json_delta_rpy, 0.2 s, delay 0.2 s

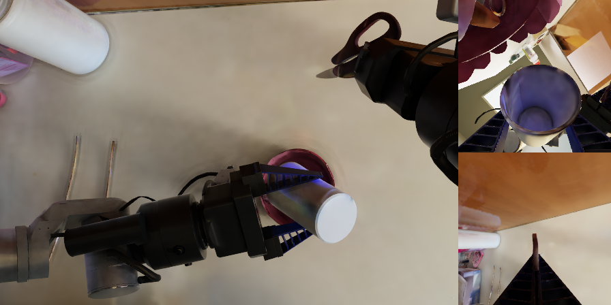R 464 -200 236, 58 44 -69, -3 -83 -56, 6. L 300 -134 128, 27 -95 -18, 82 13 56, 66. Camera 303 -200 861, 7 24 -97, 2 -97 -24

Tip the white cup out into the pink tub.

{"right": {"grip": 0.00}, "left": {"position": {"x": 0.5, "y": 2.6, "z": 4.6}, "rotation": {"roll": 1.7, "pitch": -4.3, "yaw": -0.8}, "grip": 0.24}}
